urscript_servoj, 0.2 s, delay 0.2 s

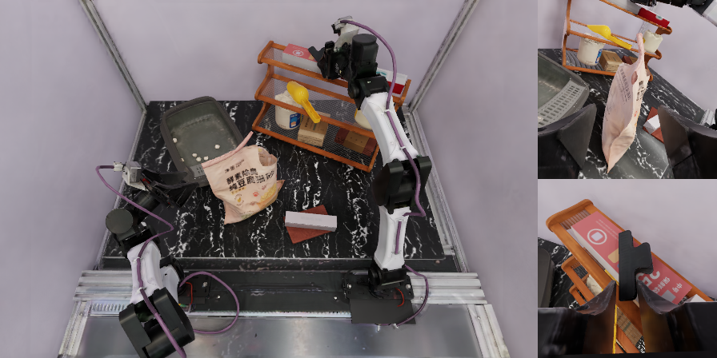R joints 11 122 128 -19 -13 -2, 602 -147 346, 89 40 -21, 41 -91 0, 20. L joints 30 42 13 60 70 -53, 229 246 264, 73 -66 18, -67 -63 41, 74. Camera -174 4 948, 51 2 -86, 1 -100 -2
servoj([0.1959, 2.1224, 2.2296, -0.3267, -0.2197, -0.0431]) # right
rq_move(193) # right
servoj([0.5260, 0.7402, 0.2234, 1.0422, 1.2245, -0.9320]) # left
rq_move(31) # left

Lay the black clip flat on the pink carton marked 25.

servoj([0.2022, 2.1342, 2.2225, -0.3003, -0.2228, -0.0411]) # right
rq_move(255) # right
